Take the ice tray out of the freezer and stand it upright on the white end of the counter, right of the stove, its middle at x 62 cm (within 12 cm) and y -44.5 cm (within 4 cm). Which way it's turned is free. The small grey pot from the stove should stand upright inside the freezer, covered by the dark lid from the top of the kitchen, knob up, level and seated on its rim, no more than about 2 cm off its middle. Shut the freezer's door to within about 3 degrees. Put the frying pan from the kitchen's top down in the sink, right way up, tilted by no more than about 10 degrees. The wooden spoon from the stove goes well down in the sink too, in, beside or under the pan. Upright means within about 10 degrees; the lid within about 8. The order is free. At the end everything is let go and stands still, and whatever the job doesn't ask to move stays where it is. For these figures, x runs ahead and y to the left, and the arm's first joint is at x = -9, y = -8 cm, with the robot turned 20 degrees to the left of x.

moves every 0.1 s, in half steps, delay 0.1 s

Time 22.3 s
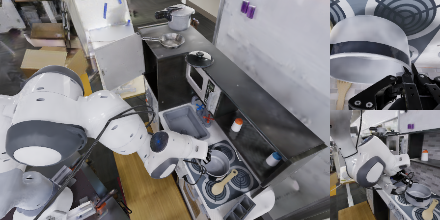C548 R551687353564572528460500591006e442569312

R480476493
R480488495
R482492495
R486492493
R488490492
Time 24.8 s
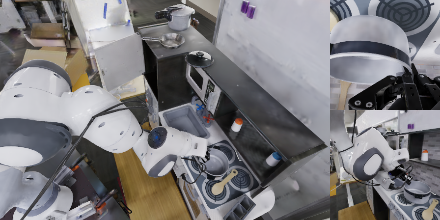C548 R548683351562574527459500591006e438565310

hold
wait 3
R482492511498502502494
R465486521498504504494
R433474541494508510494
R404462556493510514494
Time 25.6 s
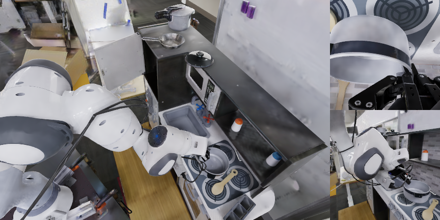C548 R548683353562574527459501591006e436564312

R376454567493510518494
R359450571493508520494
R351456570493504522494
R348464566495500522494
R347472570497496524494
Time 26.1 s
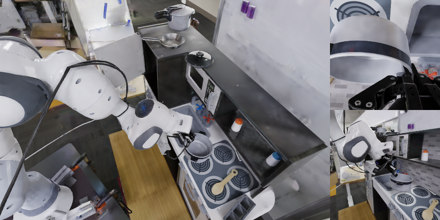C548 R531677370556580522461501592006e422556323

R345480572499494524494
R341484578499494526494
R339486584499492526494
R337486592499490526494
R337486592499488526494
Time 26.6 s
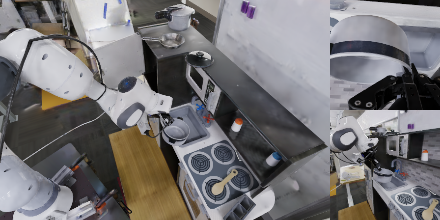C548 R506674389544587524456498590006e407550325

R343484594501486524494
R348482598501484520494
R356478606503480516494
R362476613504476510494
R377470623506472504494
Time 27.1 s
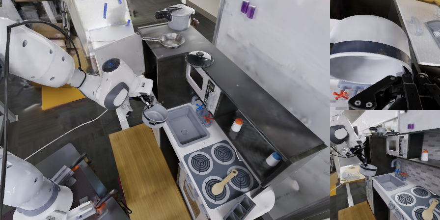C548 R480671412532590529445492583006e399548324

R389468630508468498494
R407466640510464490494
R422468649511462484494
R464484659513464477494
R498498666513470475494
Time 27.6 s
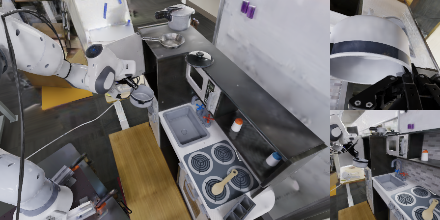C548 R460663438529586542428490569006e396549329

R548520658511482476494
R584534651509490478494
R607544640507498480494
R619546632507504480494e533604633
R613544618505506484494
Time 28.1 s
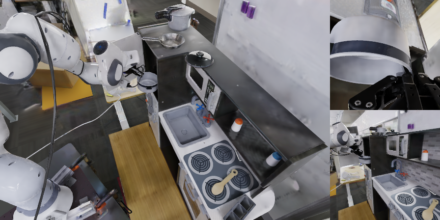C548 R468665464535579551421496561006e400559347

R602540608507506486494
R580536593506504490494
R567534580506504492494
R550530558506504494494
R540530541504504498494
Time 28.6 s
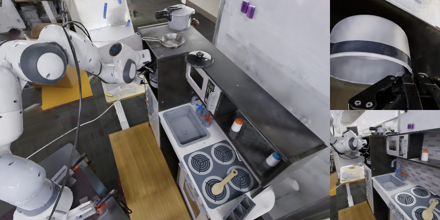C548 R483672480542574552422500563006e405574362

R525520525
R517510515
R510500510
R508496506
R506496504
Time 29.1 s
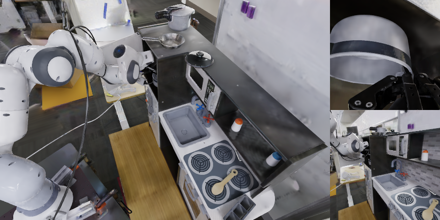C548 R487675483544573552423501563006e407579366

R504500500
hold
hold
hold
hold
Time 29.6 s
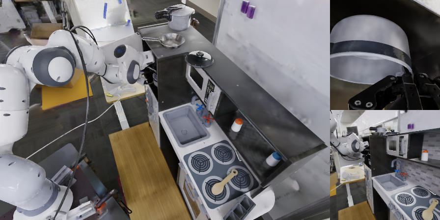C548 R487675484544573552424499565006e407580366

R498498500498498498525
R500498500498498498525
R500498498500498498523
R498500496500500500513
R498502496
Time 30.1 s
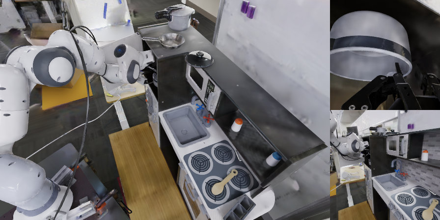C548 R487674484544573553423500564029e407580366

R498502496
R498502496
R498502496
R498502496
R498502496
R498502496
R498502496
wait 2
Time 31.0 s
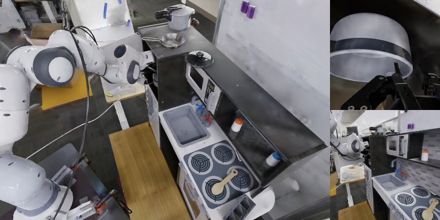C548 R487675484544573552423500564031e407580366

hold
R498496500
R498496500
hold
hold
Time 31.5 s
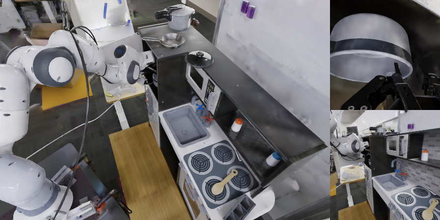C548 R487675484544573553423500564031e407579366

hold
R494486490500500498500
R489476482502500496500
R483466475504500496500
R479462469504502496500
R473466461
R468468457504502498500
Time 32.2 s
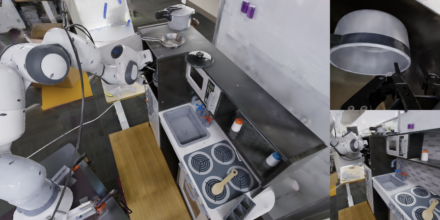C548 R486671482546570555423501563031e404576364

R464472453
R464474449
R454470436498502502500
R443464422494504506500
R435446410490506508509
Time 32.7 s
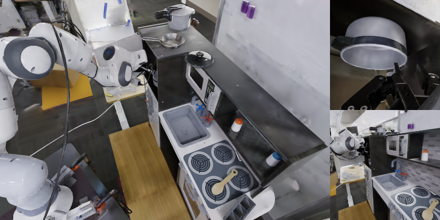C548 R480666474547569555423502564031e398569360

R428432403486506513509
R432400398481508517514
R434374398479510521508
R447344410479510521509
R455328422481510521500
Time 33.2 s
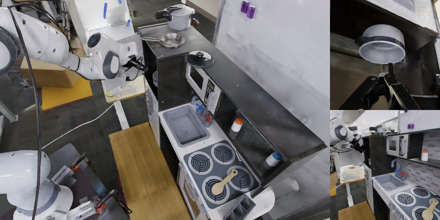C548 R471650460546576547426503567048e389556344

R472320439485510521500
R486312456487512519500
R501306474489518514500
R512304488490522508500
R522318503492542504500
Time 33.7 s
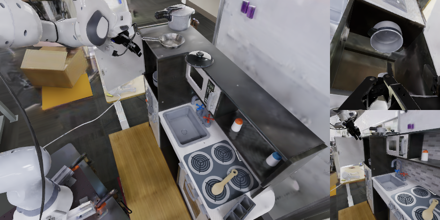C548 R466618450537585538430498571051e392546321

R531334515492560500500
R539378529494580496500
R548416542494592488500
R552454552493596484500
R558474556493596482500
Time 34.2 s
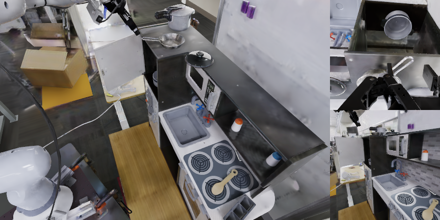C548 R469593450543588522461496592051e390548327

R554482550493580482500
R548482544493564482500
R537482533493542484500
R527480521496526488500
R519480513498516490500
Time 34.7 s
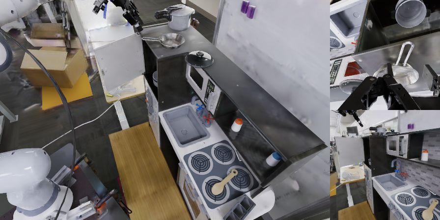C548 R475593456551586500500500600051e386559350

R512480506498510492500
R510482504498508494500
R508486502498508496500
R508488506500506496500
R506488508
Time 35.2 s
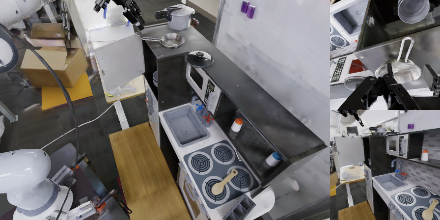C548 R476592456553585497504501600051e387562353

R502490508
R498492506
R498496502
hold
hold
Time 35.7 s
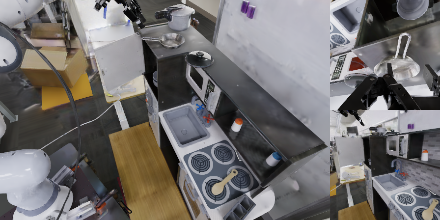C548 R477590457555584496506501600051e388563355

hold
hold
hold
hold
hold
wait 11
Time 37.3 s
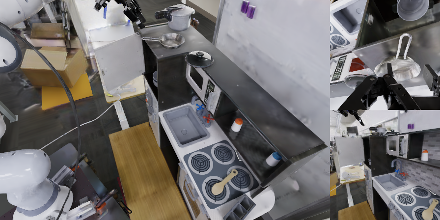C548 R477590457554584496506501600051e388563355

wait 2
R512514502
R522532503500502498500
R540556500
R554574500500504498500
R558576500
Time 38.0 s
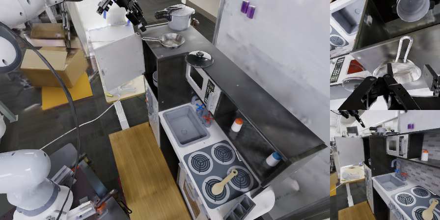C548 R479595457554584497505501600051e388563355

R558574500500506498500
R546560502
R538548505
R526528507
R518514507
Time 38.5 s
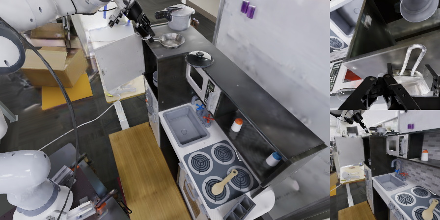C548 R487607456554584495506501600051e389564356

R512506508
R512502508
R512502508
R512502506
R510502506500502498460
